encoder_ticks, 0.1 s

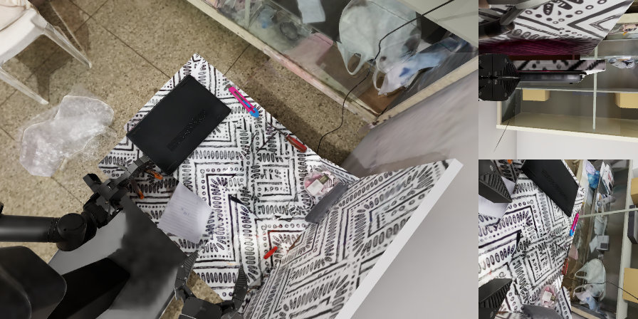R joints 69 -10 -47 -158 -33 35 27, 260 -342 214, 76 22 -61, 28 -96 -1, 108. L joints 11 13 -56 -77 117 -43 -47, 332 54 13, 98 -18 0, 0 -1 100, 0. Camera 388 -315 861, 15 11 -98, 55 -83 0
2831,1935,1514,252,1670,2452,2357,108,2176,2196,1413,1176,3382,1554,1511,0

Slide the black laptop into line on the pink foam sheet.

2831,1935,1514,252,1670,2452,2357,108,2166,2193,1415,1180,3384,1556,1516,0
